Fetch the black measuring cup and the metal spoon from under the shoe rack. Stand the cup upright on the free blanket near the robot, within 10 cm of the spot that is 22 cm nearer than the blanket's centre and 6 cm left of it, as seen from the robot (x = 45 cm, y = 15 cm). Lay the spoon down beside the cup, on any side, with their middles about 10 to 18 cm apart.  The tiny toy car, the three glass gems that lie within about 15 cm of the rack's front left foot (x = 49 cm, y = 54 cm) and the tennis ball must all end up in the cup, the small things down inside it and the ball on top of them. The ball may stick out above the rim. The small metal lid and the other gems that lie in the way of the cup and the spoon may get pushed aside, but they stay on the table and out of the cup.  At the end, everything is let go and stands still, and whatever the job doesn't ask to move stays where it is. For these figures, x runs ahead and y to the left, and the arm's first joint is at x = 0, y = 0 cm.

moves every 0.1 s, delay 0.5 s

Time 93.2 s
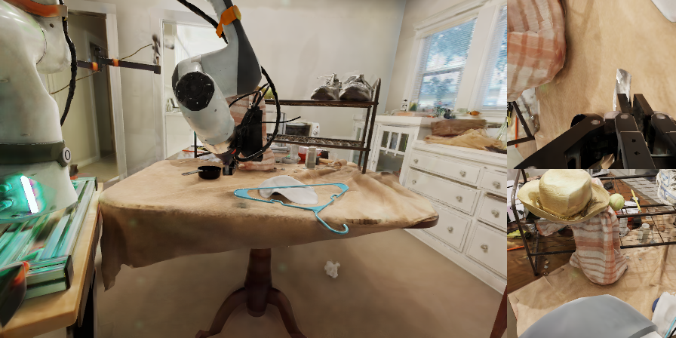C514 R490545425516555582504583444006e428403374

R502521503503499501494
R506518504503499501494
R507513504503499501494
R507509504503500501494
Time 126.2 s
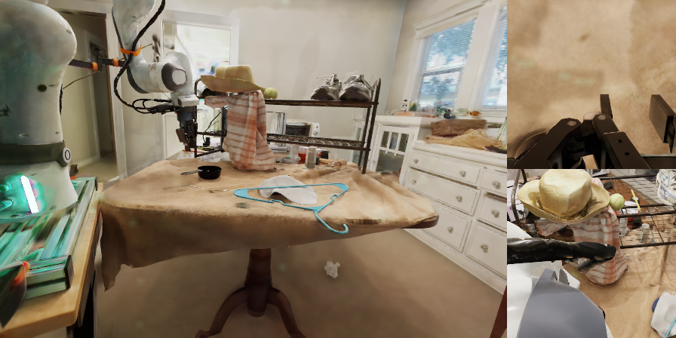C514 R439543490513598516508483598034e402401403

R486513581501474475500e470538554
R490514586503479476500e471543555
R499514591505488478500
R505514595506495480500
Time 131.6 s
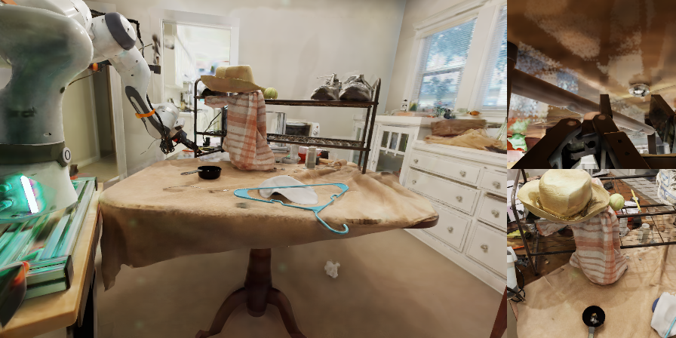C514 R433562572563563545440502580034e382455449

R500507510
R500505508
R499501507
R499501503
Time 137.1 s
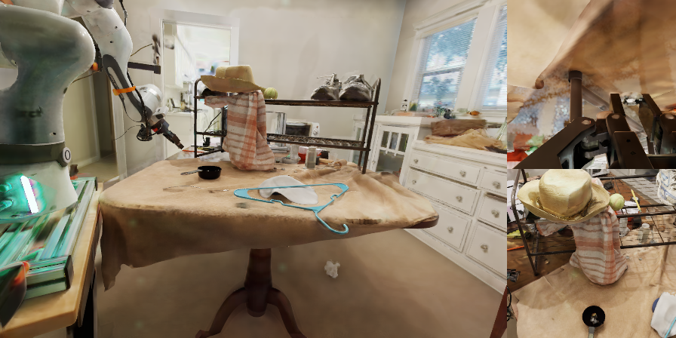C514 R416552539555573540442500582017e374426433

R565477436503533529490
R569478440504534533490
R570478443505533533490
R553479463505523524490
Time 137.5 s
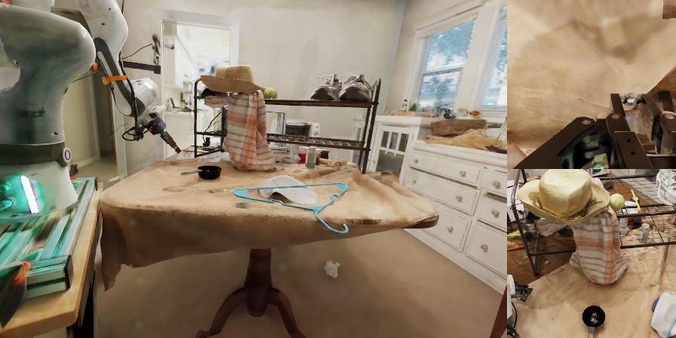C514 R424552513555580526462496592017e379414423

R550480465505522523490
R533484480504516516490
R540486471503520521490
R547488465503523523490
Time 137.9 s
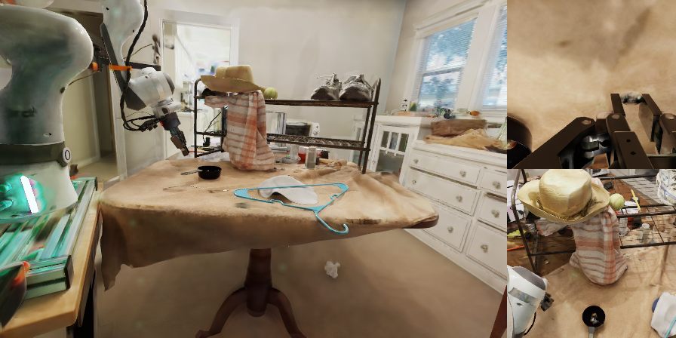C514 R441550492533594508500491600017e393406413

R555487460503526526490
R555491465503523523490
R550496473503519519490
R537508488504513513490
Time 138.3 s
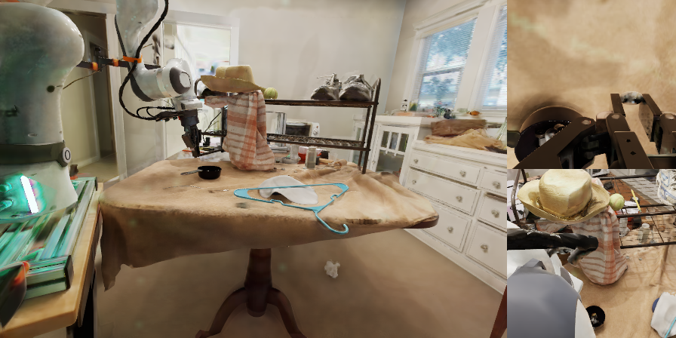C514 R451548481514599506522491597017e404403405

R528519498503508509490
R521527506502504505490
R519530509502502503490
R521521512502502501490
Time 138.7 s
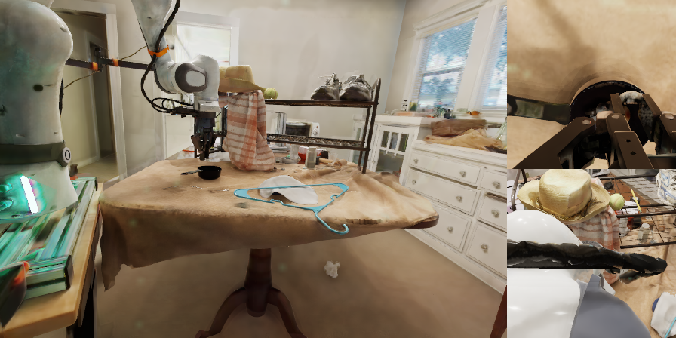C514 R463548465492600506546499589017e411402401

R524512513503502500490
R525503514503502500490
R525498514504502499490
R525497513504502499490
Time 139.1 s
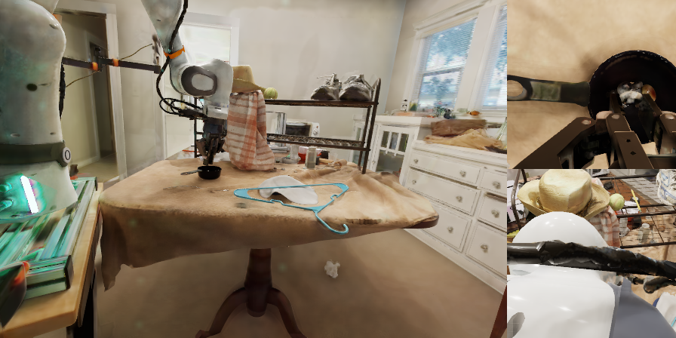C514 R465554461485599506551502586017e415404402

R524497513504502499490
R521498511503501499490
R516499509
R509500506
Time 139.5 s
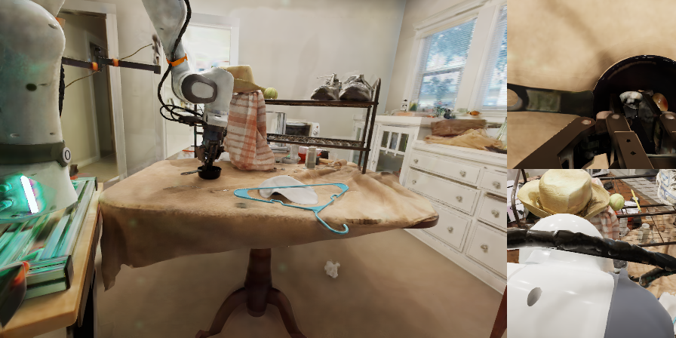C514 R465558461484599506551503586017e418406405

R502501503
R499500501
R497499500
R497498499
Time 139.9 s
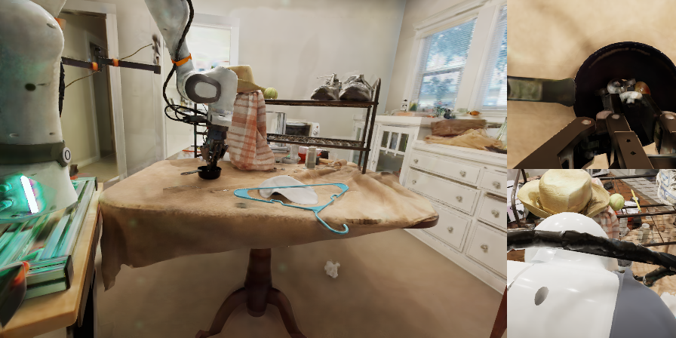C514 R470557464485599509552500585017e419407405

R497498499
R497498499
R497498499
R497498499
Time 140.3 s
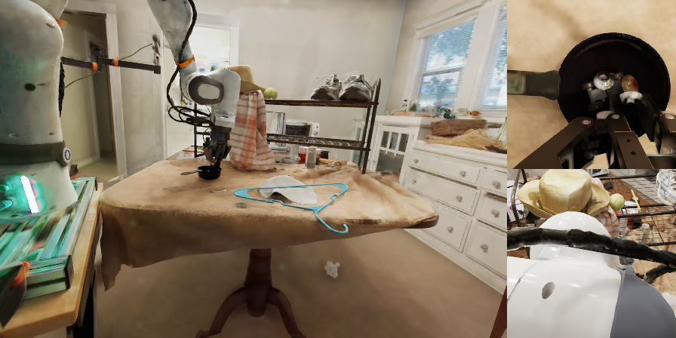C514 R471558465486599509552500585017e420408406

R498498499
R498497500
R498497499
R499497499
R499497499
R500498498
R500498498
R500499498
R499500498
R499501497
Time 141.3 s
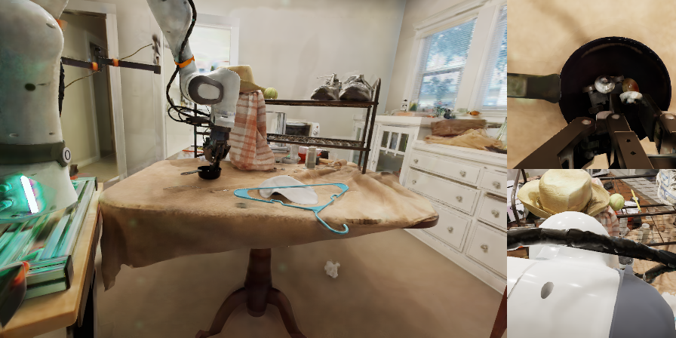C514 R471558465485598509552500586017e420408406

R500501498
R500500498
hold
hold
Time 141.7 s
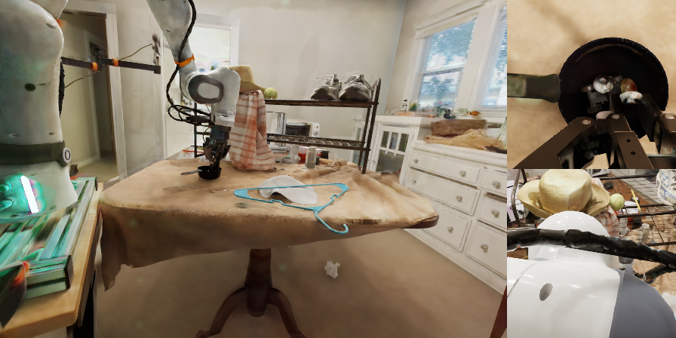C514 R471557465485598509552500586017e419408406

hold
hold
hold
hold
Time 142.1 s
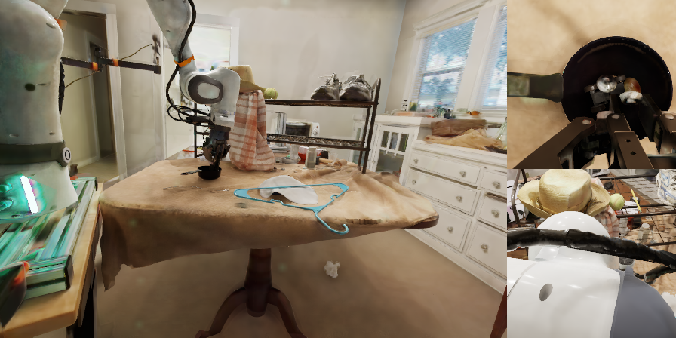C514 R471557464485598509552500586017e419408406

R501501500500500500514
R501501500500500500511
R501501500500500500511
hold
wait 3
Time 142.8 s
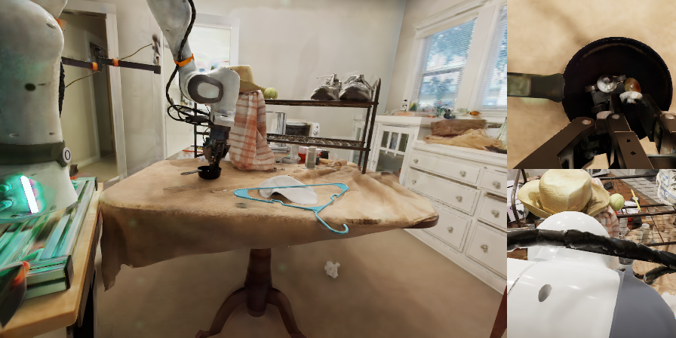C514 R470557464485598509552500586024e419407406

hold
hold
hold
hold
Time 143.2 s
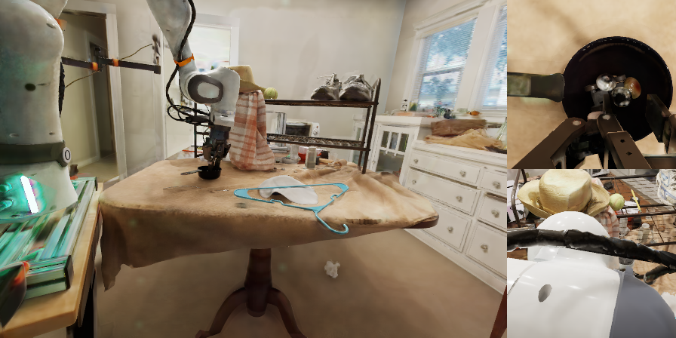C514 R471557464485598509552500586029e419407405

R501488501
R501476501
R503460500502505502500
R505447499505510505500
R509443496510519509500
R513443495515526513500
R517446493518531516500
R520449491520533517500
R523448495520530516540
R526446500520527515540
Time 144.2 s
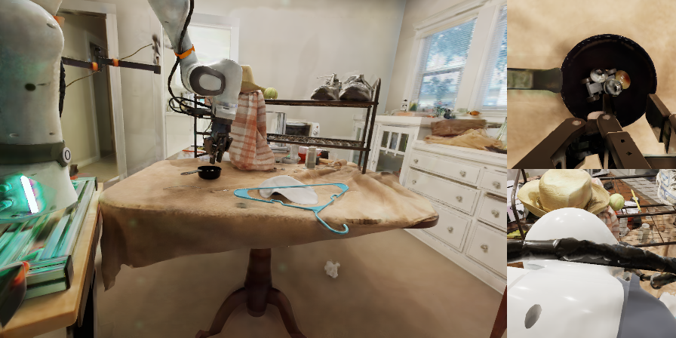C514 R473546465483598514558498581029e417404400

R530440507520522513540
R535434514520518511539
R541429519519514509531
R545426522518511508522
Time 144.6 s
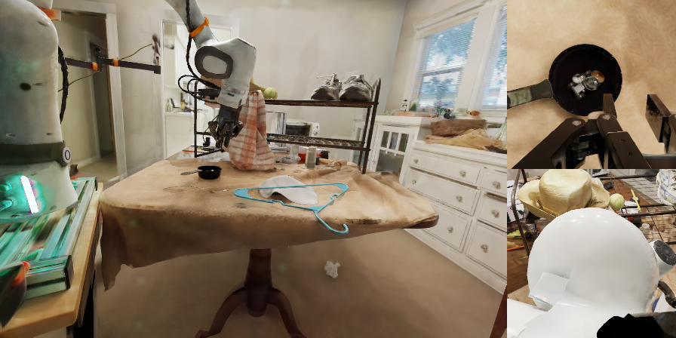C514 R480532463477589538582497556031e414400390

R547425525517509508514
R549426527516507507505
R550433532516505507500
R553441536516504508500
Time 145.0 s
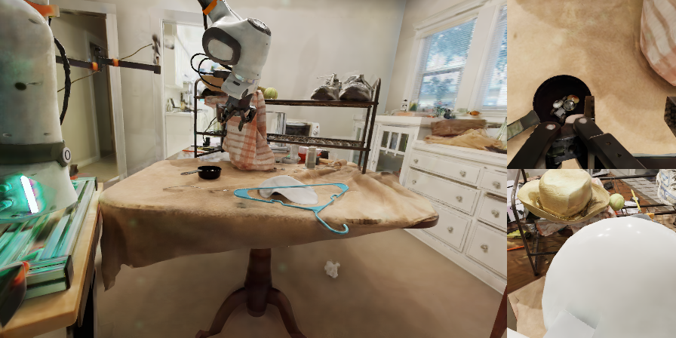C514 R489514465477577560593498538066e413398384

R555454546515501508500
R558465553515498508500
R559477563515495508500
R561485571515493508500
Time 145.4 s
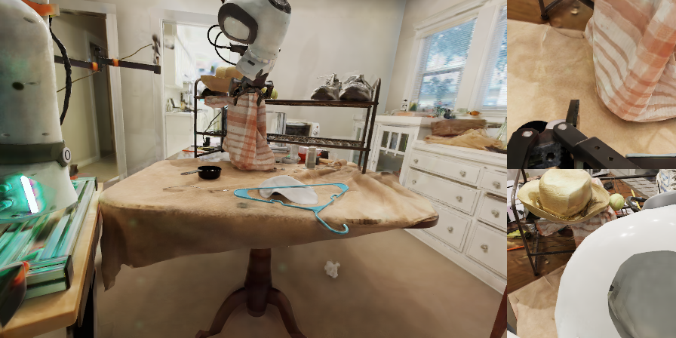C514 R501491472479564574595497530080e415398383

R555496572513491507500
R549504571511490506500
R538514565507490505500
R529519559504490504500
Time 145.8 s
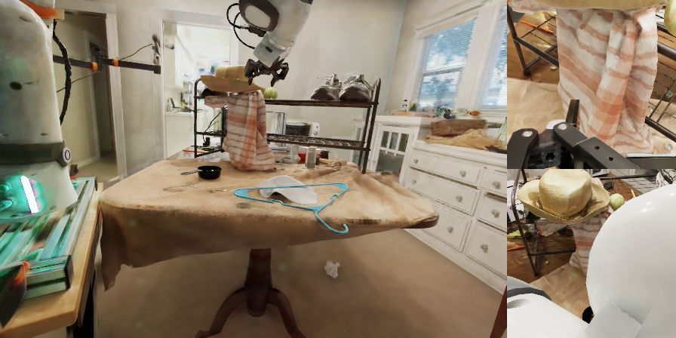C514 R513474484476548584596498529080e423403388

R522519548502491504500
R517516539501493503500
R514510525501495503500
R512505513501497502500
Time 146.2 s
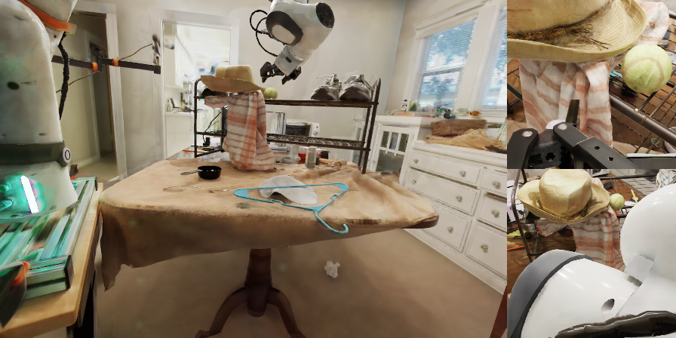C514 R524472503467537587593498537080e438416399

R510502505501498502500
R509500502
R507500501501500503500
R505502501501500503500
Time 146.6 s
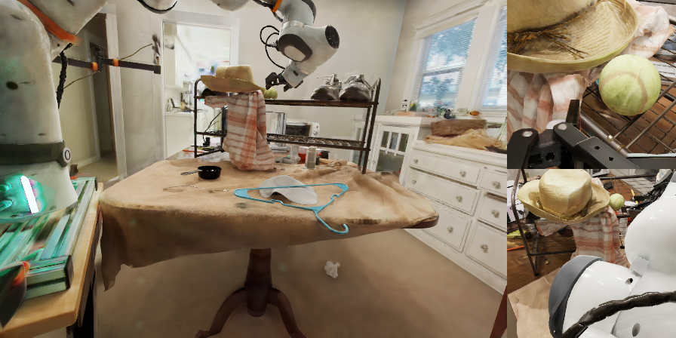C514 R526478516460536584590499543080e447429406

R504503501
R503502502
R502500502
R500499502
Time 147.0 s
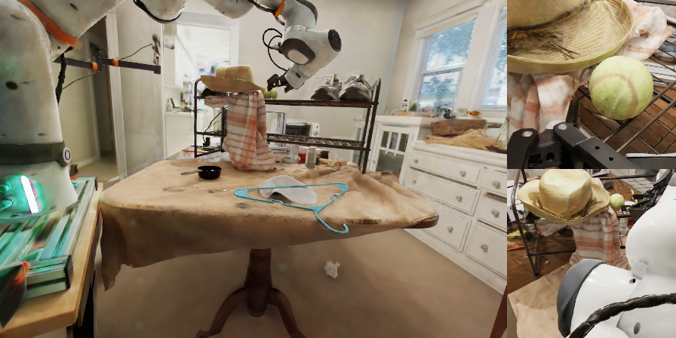C514 R528477517459536584590499544080e450433407

R499498501
R499498500
hold
hold
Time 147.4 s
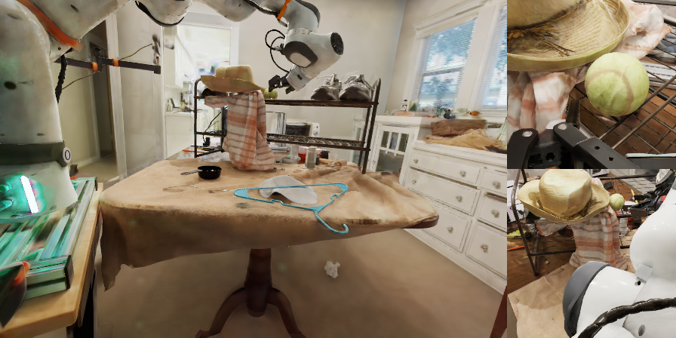C514 R529479517458534584590500545080e451435407

hold
hold
R495502506
R491505512
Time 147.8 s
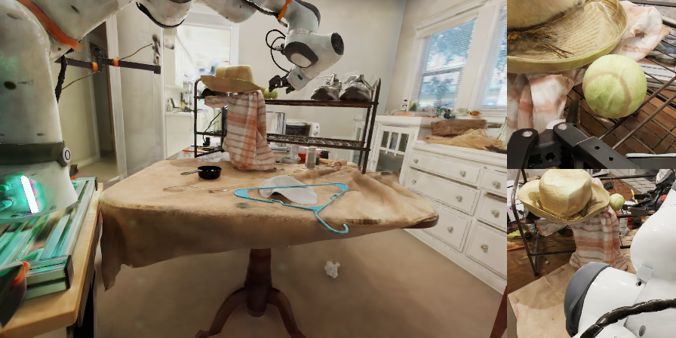C514 R529478517458534584589500545080e452436407

R488507519
R486510523
R488512524
R491513523
R493513521
R495512519
R498509513
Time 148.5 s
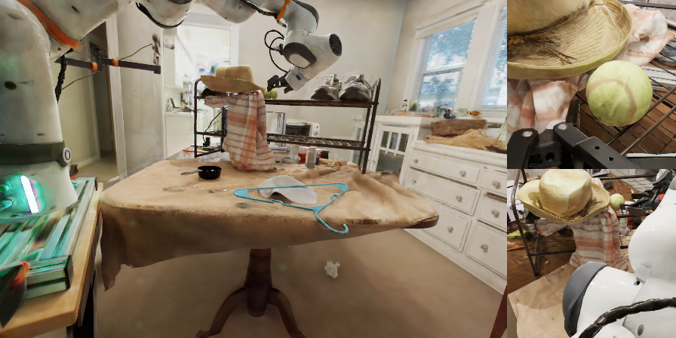C514 R526478521456533584589500546080e451436408

R500507509
R502505505499503500460
R503504504500502500460
R503504504500502499460
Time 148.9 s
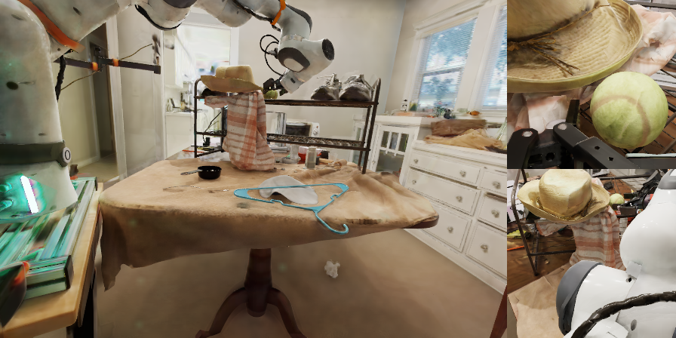C514 R523481526456534583588501547080e450437410

R503504504500502499460
R503504504500502499460
R503504504500502499460
R502504504500502499460
